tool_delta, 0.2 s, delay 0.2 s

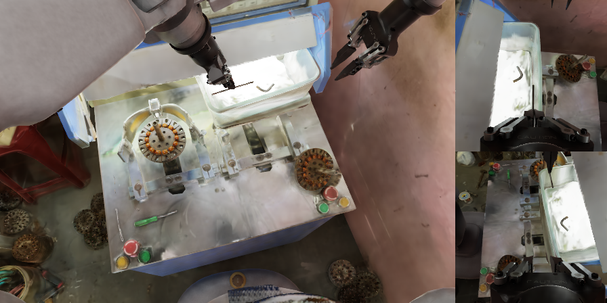R 216 516 392, -43 90 -8, -19 0 98, 28. L 9 541 373, 37 92 11, 32 -1 -95, 3. Camera 845, 0 92 39, 100 0 0

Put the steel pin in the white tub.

R500500500500500500499 L504464539501499499497
